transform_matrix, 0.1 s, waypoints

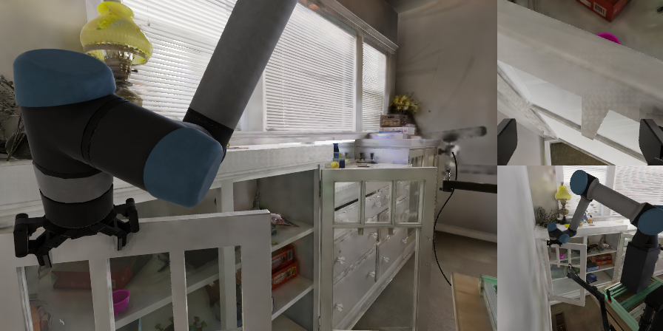R 626 422 249, 56 -17 -81, -30 -95 0, 85. Camera 193 554 421, 61 -79 -11, -79 -61 -2
matrix: 0.774 -0.302 0.556 0.626 -0.248 -0.953 -0.173 0.422 0.582 -0.004 -0.813 0.249; gripper: 0.085

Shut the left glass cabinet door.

matrix: 0.732 -0.164 0.661 0.634 -0.123 -0.986 -0.109 0.404 0.670 -0.002 -0.743 0.245
